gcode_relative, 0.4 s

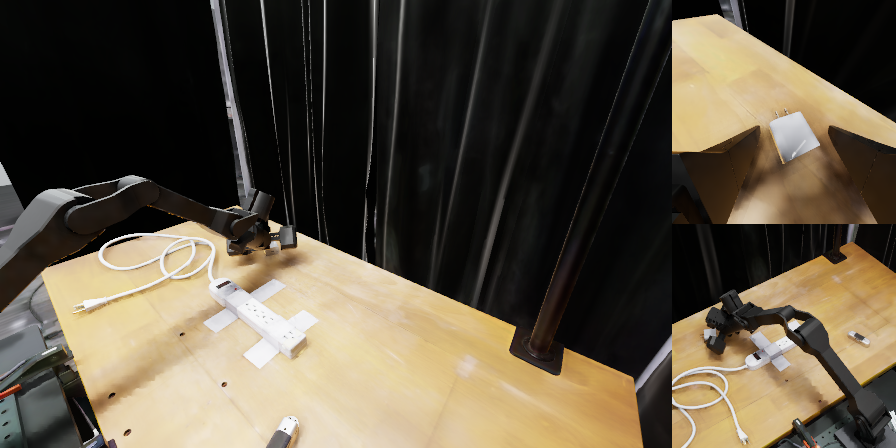R 625 162 25, 64 43 -63, 64 -76 14, 76. Camera 206 -429 438, 70 57 -44, 63 -78 0

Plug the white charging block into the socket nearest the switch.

G91 G1 X0.3 Y0.6 Z-2.2 A0.0 B0.0 C-0.1 S28.3
